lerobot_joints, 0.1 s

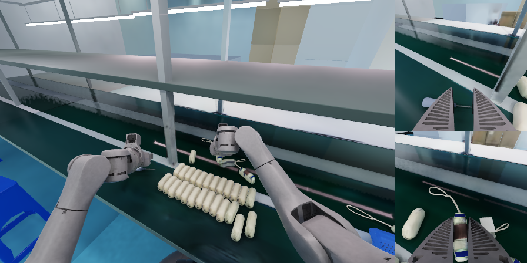R joints -43 -5 -23 -96 60 -60 -63, 554 -87 92, 72 -5 -69, -6 -100 0, 30. L joints 68 18 -2 -125 -48 68 37, 488 279 111, 81 8 -58, 10 -100 0, 43. Base. Camera -120 25 603, 86 0 -50, 0 -100 0
{"right_j1.pos": -43.4, "right_j2.pos": -5.0, "right_j3.pos": -22.7, "right_j4.pos": -96.2, "right_j5.pos": 60.2, "right_j6.pos": -60.4, "right_j7.pos": -63.0, "right_grip.pos": 25, "left_j1.pos": 68.2, "left_j2.pos": 18.2, "left_j3.pos": -2.1, "left_j4.pos": -125.2, "left_j5.pos": -47.6, "left_j6.pos": 67.6, "left_j7.pos": 36.9, "left_grip.pos": 36, "forward.pos": 0.0, "left.pos": 0.0, "turn_left.pos": 0.0}

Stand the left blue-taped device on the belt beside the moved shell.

{"right_j1.pos": -40.6, "right_j2.pos": 0.2, "right_j3.pos": -23.9, "right_j4.pos": -89.9, "right_j5.pos": 56.6, "right_j6.pos": -58.1, "right_j7.pos": -63.3, "right_grip.pos": 21, "left_j1.pos": 68.2, "left_j2.pos": 18.2, "left_j3.pos": -2.1, "left_j4.pos": -125.2, "left_j5.pos": -47.6, "left_j6.pos": 67.6, "left_j7.pos": 36.9, "left_grip.pos": 36, "forward.pos": -0.2, "left.pos": -0.1, "turn_left.pos": 0.0}
